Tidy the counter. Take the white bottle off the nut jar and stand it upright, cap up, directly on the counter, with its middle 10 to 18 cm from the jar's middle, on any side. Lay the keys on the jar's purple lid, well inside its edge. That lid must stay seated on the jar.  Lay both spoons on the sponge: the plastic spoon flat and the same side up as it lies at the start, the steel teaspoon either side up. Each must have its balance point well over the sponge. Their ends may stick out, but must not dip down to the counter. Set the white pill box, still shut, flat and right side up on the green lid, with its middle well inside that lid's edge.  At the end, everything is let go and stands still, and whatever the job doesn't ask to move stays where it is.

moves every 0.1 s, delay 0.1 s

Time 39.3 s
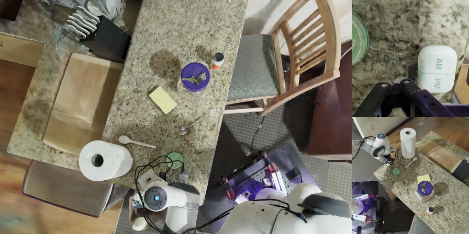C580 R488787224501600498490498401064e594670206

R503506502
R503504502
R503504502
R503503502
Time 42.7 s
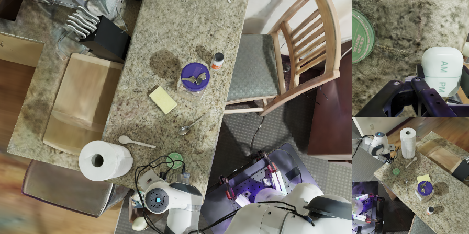C580 R489783225500600500491500400045e597669205

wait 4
R505500511
R510498522500501500490
R515496534500502500490
R519494541500502500490
R521492542500502500490
R522491540500502501490
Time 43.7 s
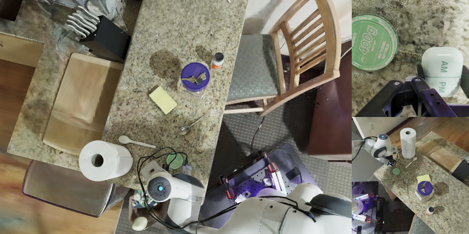C580 R492783235501600499487499401045e598669206

R518492527
R517493522
R516494519501500500490
R516495518
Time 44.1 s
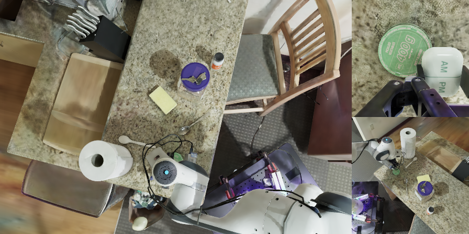C580 R495781245500600499484499401045e599669207

R514495516
R513498514501500500490
R512500512
R511501510
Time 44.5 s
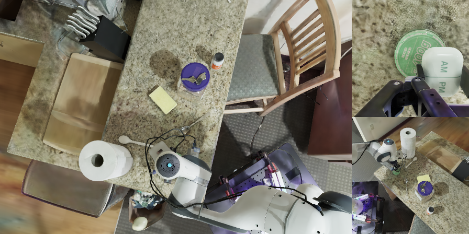C580 R497781249501600499483499402045e600669208

R510502510
R509502510
R509502510
R508503510501499501490
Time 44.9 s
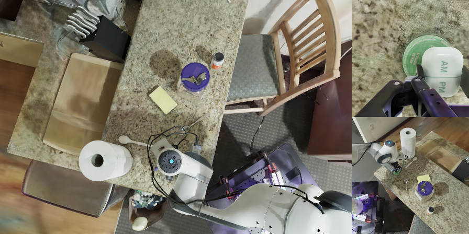C580 R499782252501600499482499402045e600669208

R506502508
R504501505
R502501503
R501500502
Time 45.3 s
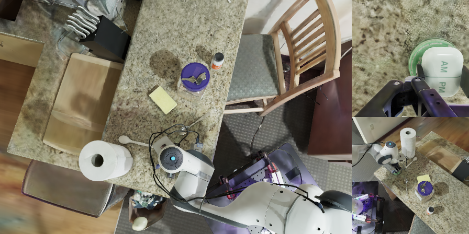C580 R501783253502600498481499402045e600669209

R501500502
R501500502
R501500502
R502500502
R502499502
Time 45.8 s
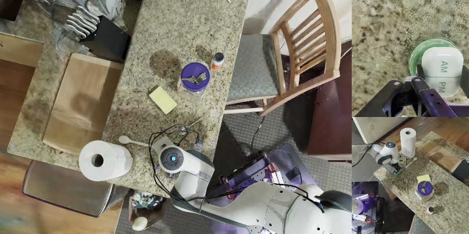C580 R500783254501600499483499402045e600669209

R502498501
R502498501
R501498500
hold
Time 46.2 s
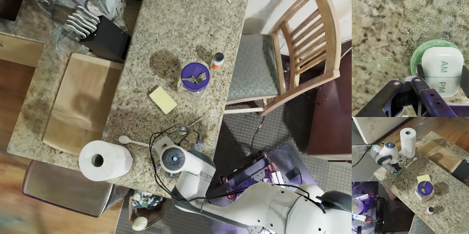C580 R501783254500600499483499401045e601669208

hold
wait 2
R500504501
R500508501
R500509501
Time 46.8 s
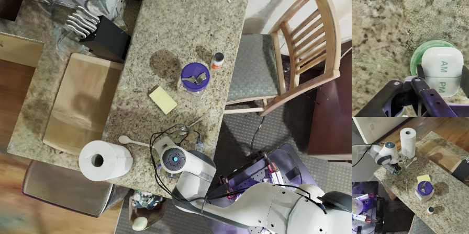C580 R501783254500600499483499401045e601669208

R499510501
R498508501
R497507501
R497506502
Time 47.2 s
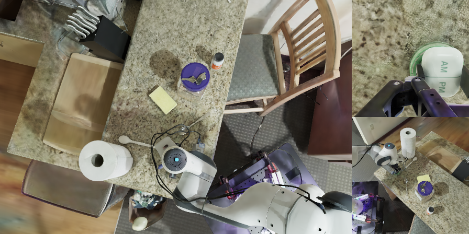C580 R502784254500600499483499401045e601669208

R497505502
R496505502500500500518
R496505502500500500518
R497504502500500500518
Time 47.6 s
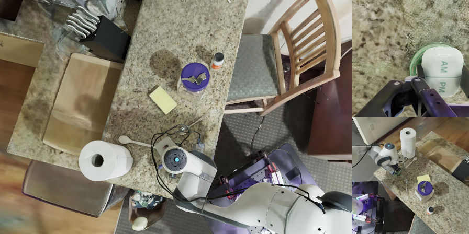C580 R502785254500600499483499401047e601669208

R498503501500500499512
R498501501
R498500501
R497498501
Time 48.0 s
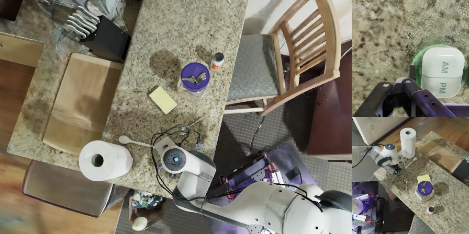C580 R502786254500600500483500401062e600669209

R498498500
R499498500
hold
hold
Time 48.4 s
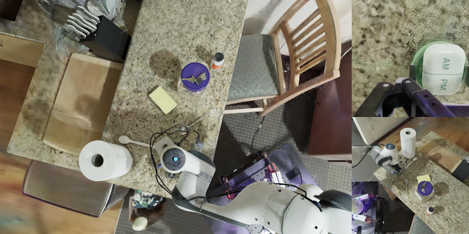C580 R501786254500600500483500401062e600669209

hold
R500492499
R499483499
R487478502
R477475504500502500500
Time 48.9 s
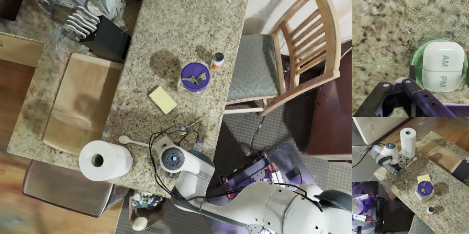C580 R500784254500600499483499401062e599669209

R467481506500503500491
R460490508500503500491
R457498512500503499486
R456502516499503499493
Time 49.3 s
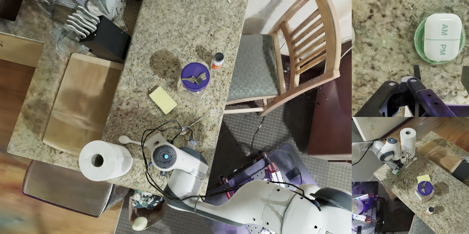C580 R492777257499600500481500402052e596670211

R468503513499502499495
R471502515499502499493
R476501516499502499493
R478499517500503499495
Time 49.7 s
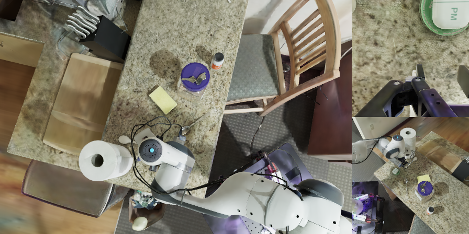C580 R483778261499600500480500402041e588673216

R483498514
R486499512500502499496
R488499510499501499495
R489499509
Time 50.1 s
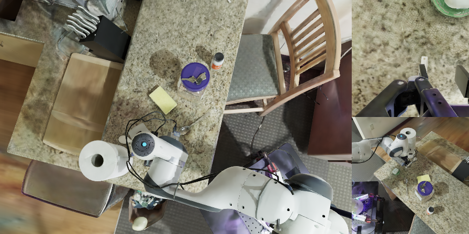C580 R478778265500600500478500402036e583676219

R490499509
R491499508
R491499508500501500500
R492498508
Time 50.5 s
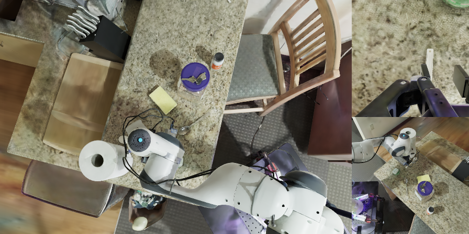C580 R476778268500600500477500403034e581677220

R493498506
R495499503
R497499501
hold
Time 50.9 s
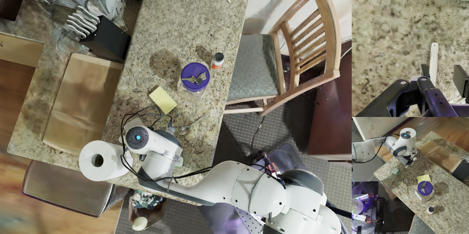C580 R474778270500600500476500403034e579678221

hold
hold
hold
hold
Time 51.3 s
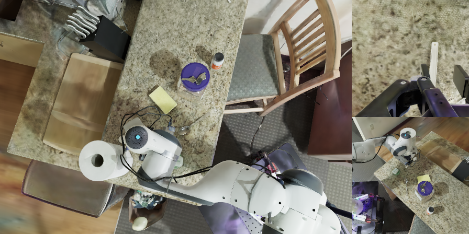C580 R474778270500600500476500403034e579678222

hold
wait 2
R500511499
R500521499
R500528499
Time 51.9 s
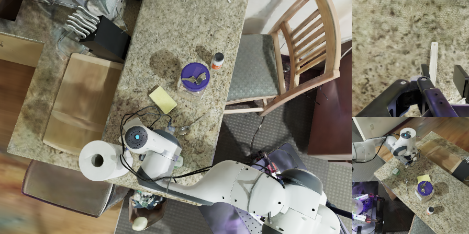C580 R474778270501600499476499403034e578679222

R500532500
R500528501
R501523501
R501515500
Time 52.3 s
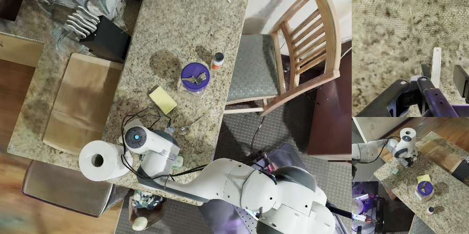C580 R473786270502600498476499403034e576680223

R501510500
R502507500
R502506500
R502506500
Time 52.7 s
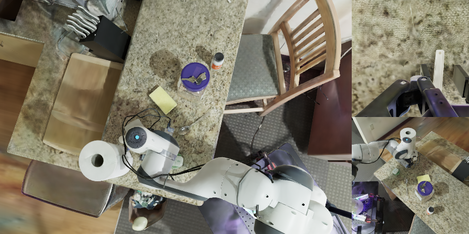C580 R473789270502600498476499403034e575681224

R502505500
R502505500501500502466
R502505500501500502466
R502505499501500502468
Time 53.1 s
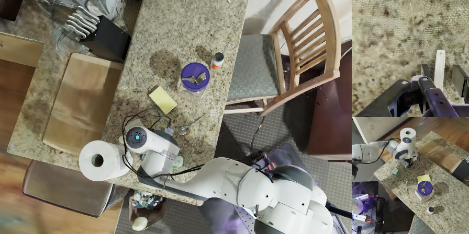C580 R473790270502600499476499403027e575681224

R502505497501499502477
R502505496501499502486
R502505496501499501490
R503505496500500501490
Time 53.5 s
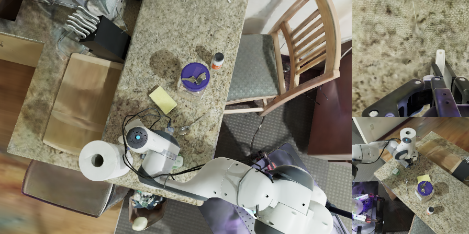C580 R473790271501600500476500403010e575681224

R503505497500500501490
R504505497
R504505497
R504505497
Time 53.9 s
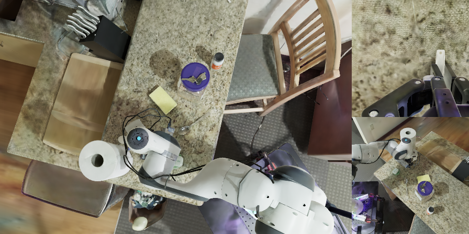C580 R473789270500600500477500403010e575681224

R504505497
R504498497
R504491497
R504480497
R504468497
R504469497
R504473498
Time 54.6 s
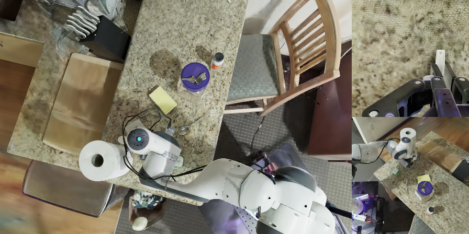C580 R473788270499600500477500403010e576680223

R503481498
R502487499
R501491499
R500494500
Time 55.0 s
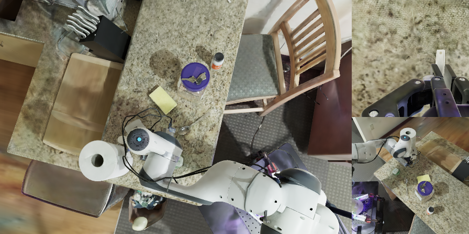C580 R474783270500600501477501403010e578679222

R499497500
hold
hold
hold
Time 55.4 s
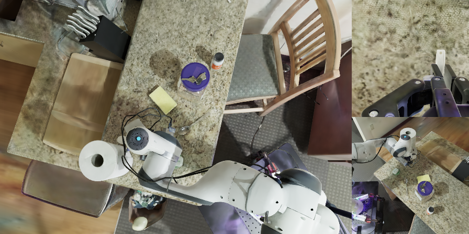C580 R474781269500600500476500403010e578679222

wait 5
R507501511500503500490
R514500521500507500490
R522500532500513500490
R527499537500518500490
R530499538500521500490
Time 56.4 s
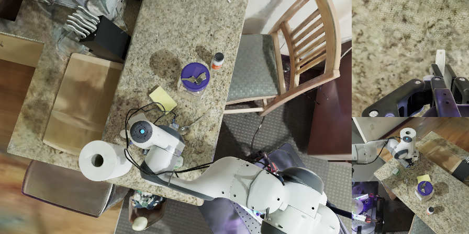C580 R477781276500600499470499405010e579679223

R530498535500523500490
R531498533500523499490
R531497532500523499490
R523497520500517500490
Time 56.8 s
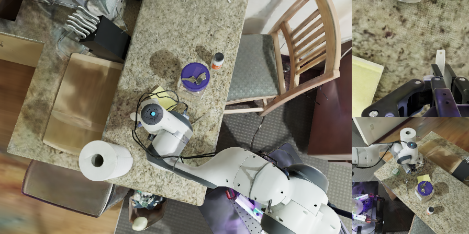C580 R485781289500600499451499413010e581679226

R520497518501516500490
R519497516501515500490
R518498516501515500490
R515498511500512500490
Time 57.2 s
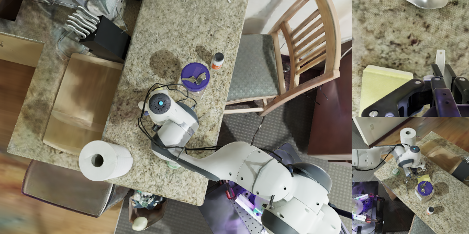C580 R491781296500600499438499421010e582678227

R514498510500510500490
R512498508500508500490
R511498507500507500490
R510498506500506500490
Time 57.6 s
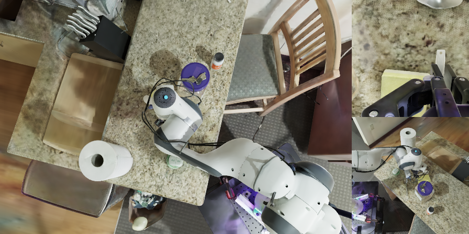C580 R494781300500600499432499426010e583678228

R509498506501506500490
R509498506501505500490
R509498506501505500490
R508498505501505500490
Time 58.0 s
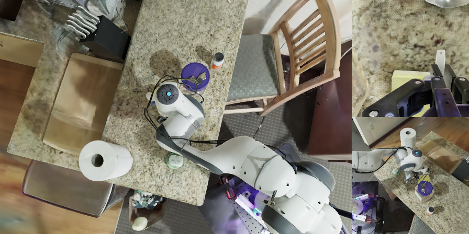C580 R496781303500600499429499429010e583678228

R506498503500504500490
R504498501500504500490
R503498499500503500490
R502498499
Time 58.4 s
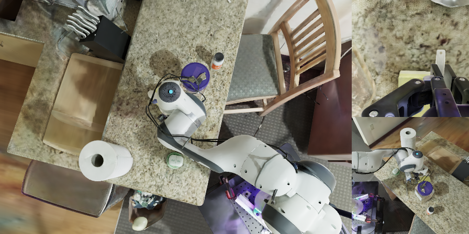C580 R497781305500600499428499431010e583678229

R502498498
R502498498
R502498498
R502498498
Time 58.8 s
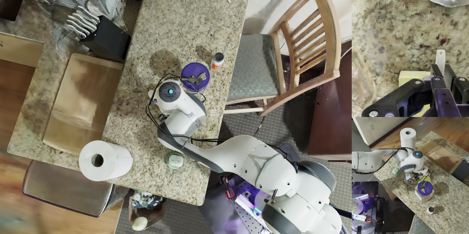C580 R497781305500600499427499432010e583678229

R502499499
R502500499
R502501499
R502501499
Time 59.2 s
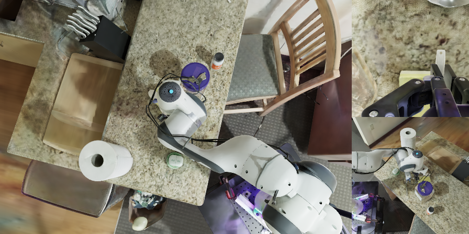C580 R497780305499600499426499432010e584678229

R502501499
hold
hold
hold
hold
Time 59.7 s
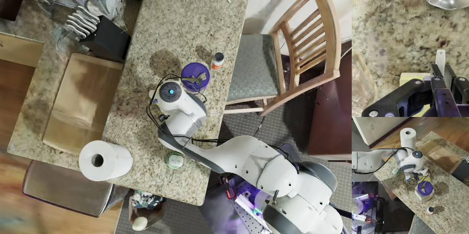C580 R498780304500600499426499432010e584678228

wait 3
R499505501
R499510501
R499512502
R498513502
R497511503
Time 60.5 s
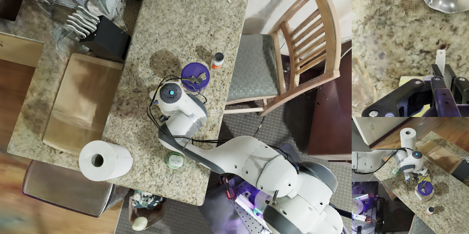C580 R499782303500600498426499432010e584678228

R496509504
R496507505
R496506505
R495505505501500500514
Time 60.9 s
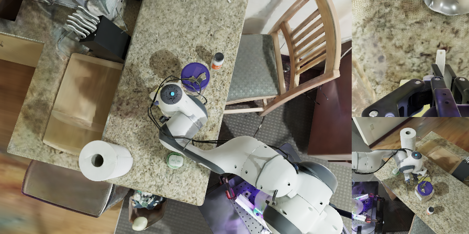C580 R499783303500600499426499432010e584678228

R495505505501500500513
R496505505501500500512
R497504504501500500505
R498502503
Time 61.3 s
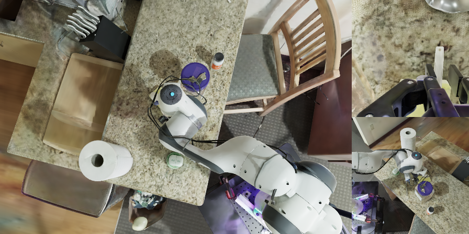C580 R498784303500600499426499432022e584678228

R498499503
R499498502
R499497502
R499498501
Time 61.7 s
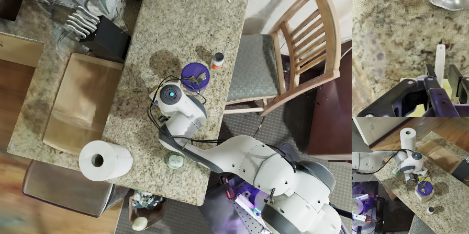C580 R498784304500600500427500432022e583679229

hold
hold
R504493498
R508486496499502499500
R512484494498510498500
